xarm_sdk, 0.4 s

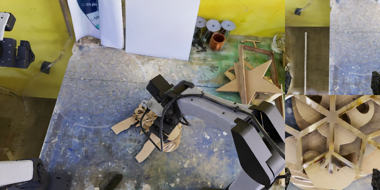R 228 -91 48, 4 4 -100, 84 -55 1, 94. L 279 347 331, 51 -2 -86, -1 -100 1, 94. Camera -79 -32 834, 47 4 -88, 9 -100 0
right.set_servo_cartesian([228.2, -91.0, 47.6, 179.5, -3.0, 56.8])
right.set_gripper_position(850)
left.set_servo_cartesian([279.3, 346.8, 330.9, 179.1, -30.5, -0.3])
left.set_gripper_position(850)

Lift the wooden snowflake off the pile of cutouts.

right.set_servo_cartesian([230.1, -88.1, 43.6, 179.8, -2.0, 55.8])
